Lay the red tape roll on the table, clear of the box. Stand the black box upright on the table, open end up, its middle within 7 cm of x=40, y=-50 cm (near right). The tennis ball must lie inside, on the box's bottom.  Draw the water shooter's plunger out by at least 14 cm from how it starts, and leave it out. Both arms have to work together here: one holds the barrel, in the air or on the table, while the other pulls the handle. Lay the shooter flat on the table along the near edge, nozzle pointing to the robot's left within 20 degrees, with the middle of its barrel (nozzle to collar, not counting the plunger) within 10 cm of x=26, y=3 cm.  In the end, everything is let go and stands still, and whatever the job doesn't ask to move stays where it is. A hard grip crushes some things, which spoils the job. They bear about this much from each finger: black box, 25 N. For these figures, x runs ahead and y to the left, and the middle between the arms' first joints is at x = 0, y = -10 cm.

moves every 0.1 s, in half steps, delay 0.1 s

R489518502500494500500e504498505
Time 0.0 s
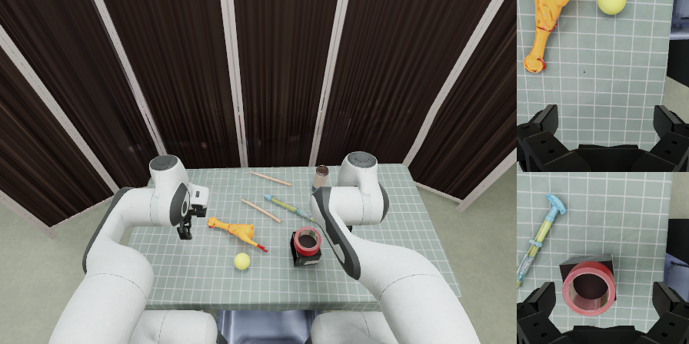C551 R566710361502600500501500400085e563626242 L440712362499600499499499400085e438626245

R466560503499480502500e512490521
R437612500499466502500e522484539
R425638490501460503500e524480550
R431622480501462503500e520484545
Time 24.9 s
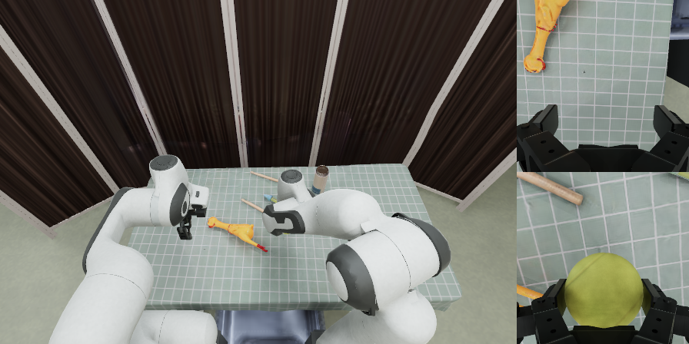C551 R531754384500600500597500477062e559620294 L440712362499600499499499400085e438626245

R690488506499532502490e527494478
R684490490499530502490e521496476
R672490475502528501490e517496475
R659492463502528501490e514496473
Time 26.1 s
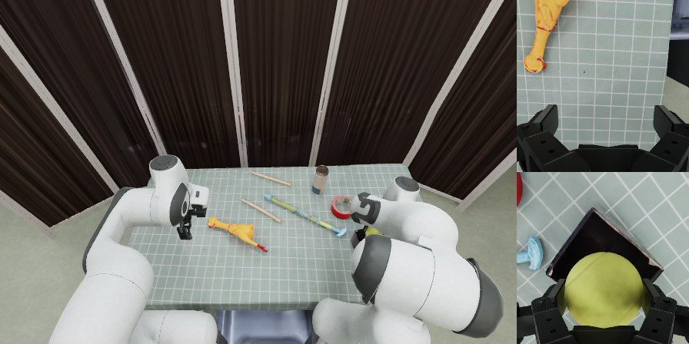C551 R611750370500600500574500433062e568619285 L440712362499600499499499400085e438626245

hold
hold
hold
hold
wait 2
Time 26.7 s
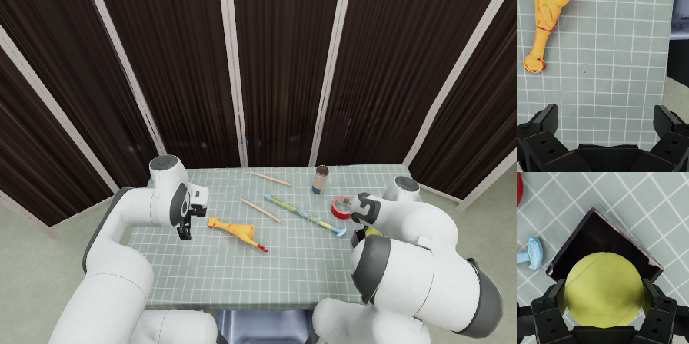C551 R611750370500600500574500433061e568619285 L440712362499600499499499400085e438626245

hold
R498508499
R498516499
R500536500
R502550504
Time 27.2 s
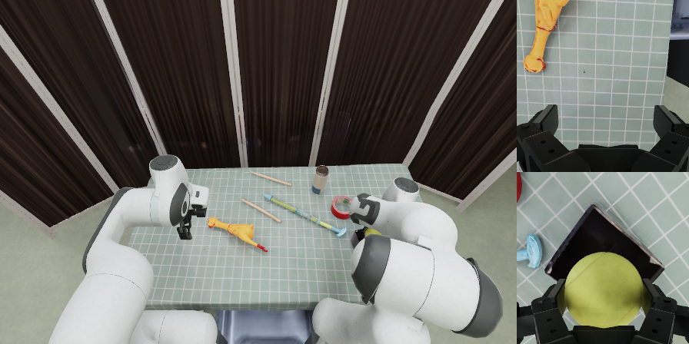C551 R611752370500600500574500433061e568619286 L440712362499600499499499400085e438626245

R502556504
R502552504
R502550501
R502552501
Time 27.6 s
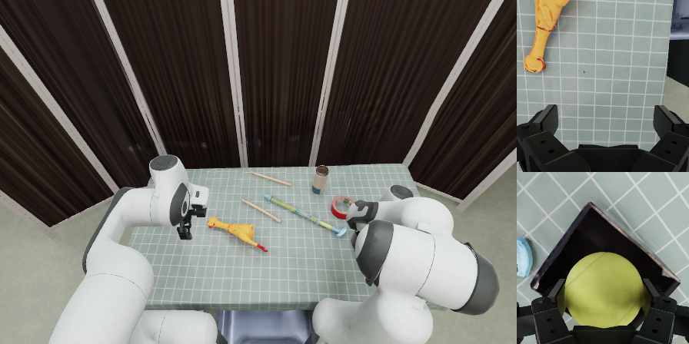C551 R611762370500600500574500433061e572621294 L440712362499600499499499400085e438626245

R501546503
R502538504
R502524504
R503516502
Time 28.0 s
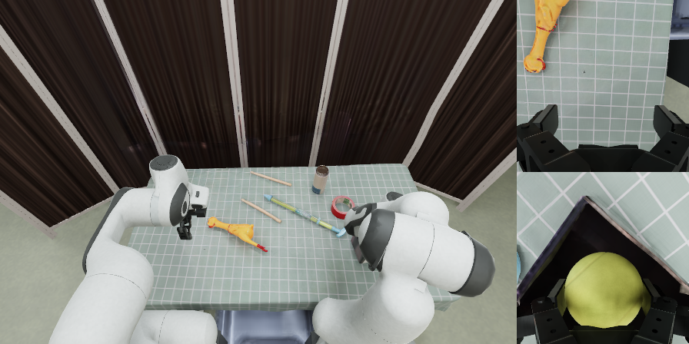C551 R611771370500600500574500433061e576623301 L440712362499600499499499400085e438626245

R503506502500500500514
R502502501500500500509
R501480503500500500509
R499460502
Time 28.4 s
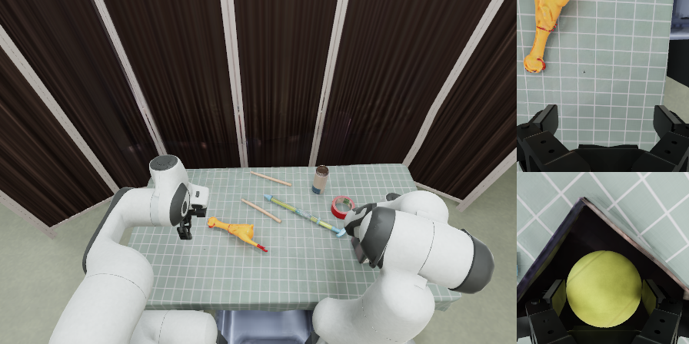C551 R611771370500600500574500433069e576623301 L440712362499600499499499400085e438626245

R500422500
R498400499
R498416499
R498442499
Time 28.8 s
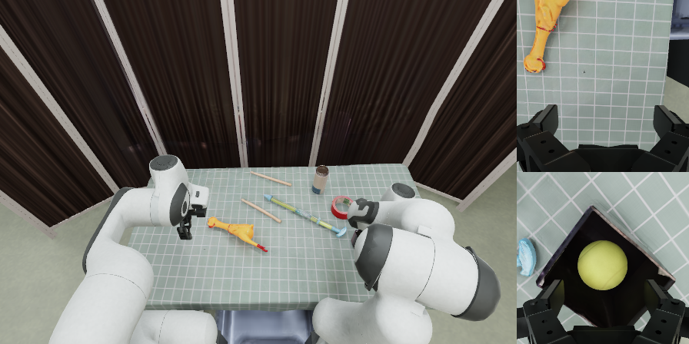C551 R611755370500600500574500433070e570620290 L440712362499600499499499400085e438626245

R500484500
hold
hold
hold
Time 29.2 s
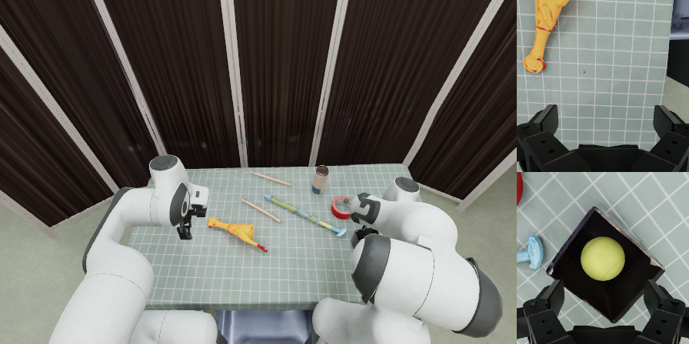C551 R611751370500600500574500433070e568619285 L440712362499600499499499400085e438626246

L502500504e499498504
L511496520500504500500e496490519
L522494542500506500500e494480544
L538494565500510500500e492472572
L548498582500512500500e493470592
L562502593500514500500e497472607
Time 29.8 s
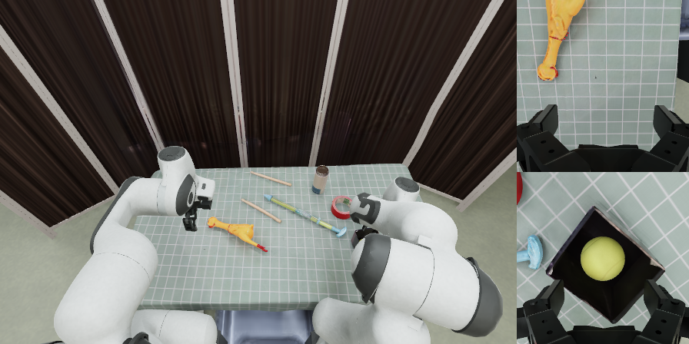C551 R611751370500600500574500433070e568619285 L445711371499600499493499400085e438622255

L574510604498514499500e504476622
L588522612498516499500e514484636
L604534617500518500500e524496642
L618548615501520498500e535510643
